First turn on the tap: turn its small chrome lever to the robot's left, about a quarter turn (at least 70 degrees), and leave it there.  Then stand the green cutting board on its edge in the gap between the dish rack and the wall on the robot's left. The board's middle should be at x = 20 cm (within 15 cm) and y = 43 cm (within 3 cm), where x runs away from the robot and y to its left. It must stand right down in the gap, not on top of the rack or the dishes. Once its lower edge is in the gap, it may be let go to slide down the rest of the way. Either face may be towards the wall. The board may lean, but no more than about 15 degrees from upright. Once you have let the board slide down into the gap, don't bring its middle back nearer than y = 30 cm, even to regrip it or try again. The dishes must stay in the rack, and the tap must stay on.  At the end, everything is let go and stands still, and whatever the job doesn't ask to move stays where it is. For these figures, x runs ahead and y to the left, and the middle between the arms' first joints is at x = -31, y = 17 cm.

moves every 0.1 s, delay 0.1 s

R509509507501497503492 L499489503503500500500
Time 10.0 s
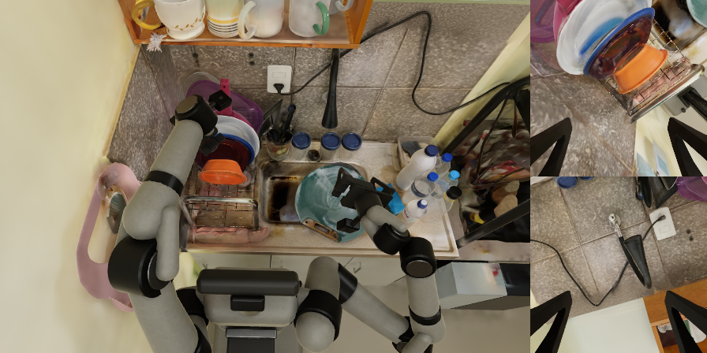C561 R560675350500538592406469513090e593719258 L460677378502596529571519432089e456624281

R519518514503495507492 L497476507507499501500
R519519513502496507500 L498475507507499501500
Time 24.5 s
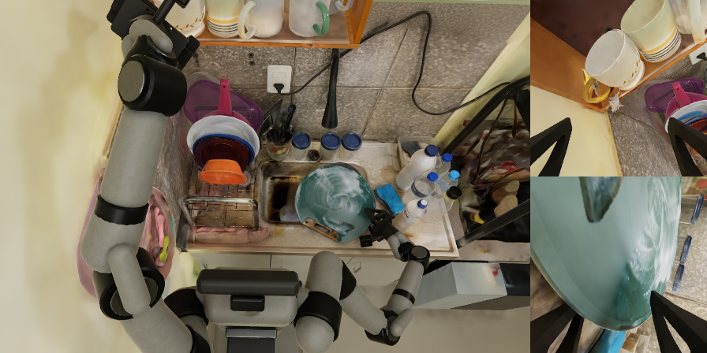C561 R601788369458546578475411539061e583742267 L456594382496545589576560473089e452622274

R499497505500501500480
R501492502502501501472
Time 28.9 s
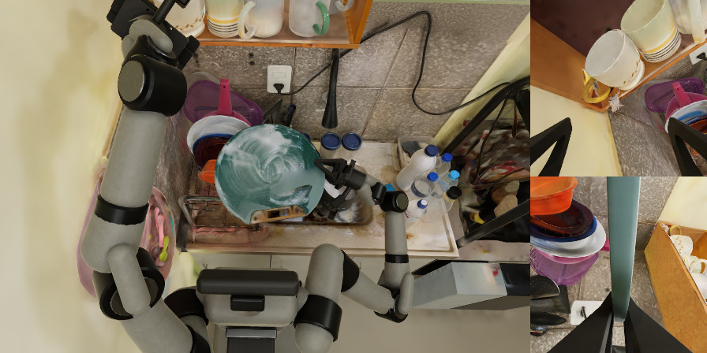C561 R536694373409488539504402479008e590734283 L456594382496545589576560473089e452622274

R454468511507492487493e505469545
R455468512506494485493
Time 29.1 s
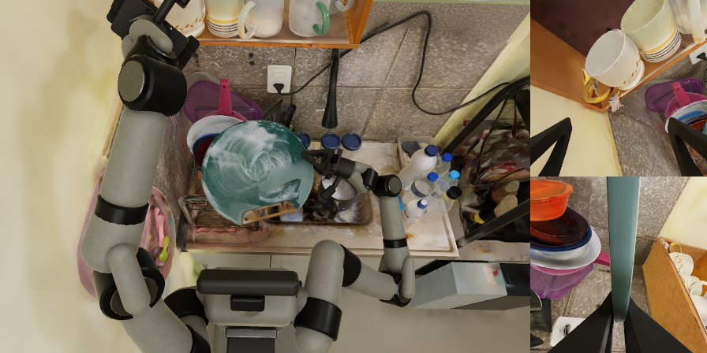C561 R525688375405494531497403474008e592728292 L456594382496545589576560473089e452622274

R456467512506497484493
R454468510506497482493
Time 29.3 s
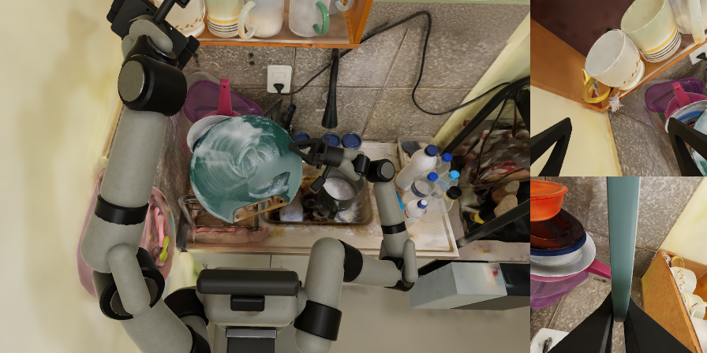C561 R516681377404503527489405470008e593720300 L456594382496545589576560473089e452622274

R456470511504500481493
R456470510504502481493
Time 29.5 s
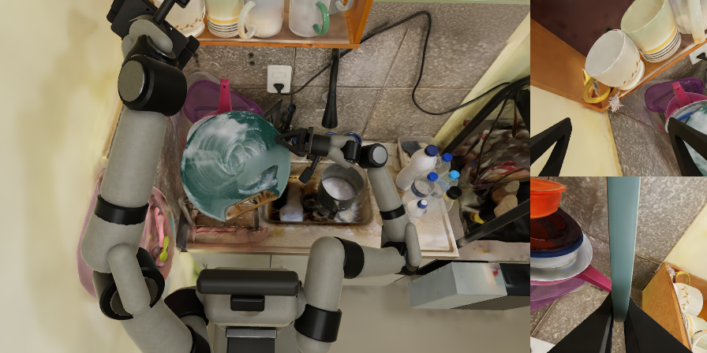C561 R507676379404515525477408467008e593710308 L456594382496545589576560473089e452622274

R461471507504504482493e486457529
R465474505503506482493
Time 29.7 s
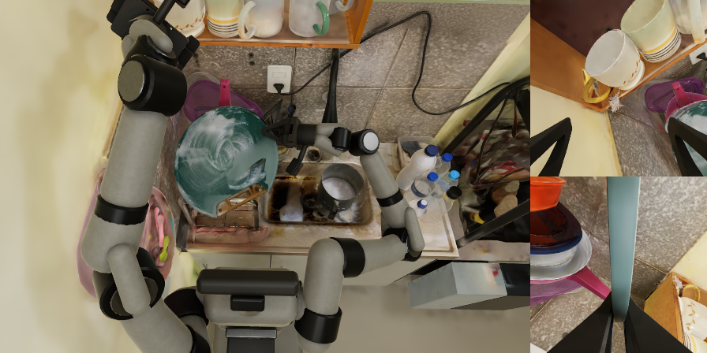C561 R496669381409530528461414466008e590698315 L456594382496545589576560473089e452622274

R469479504502508482493
R471481503502509483493
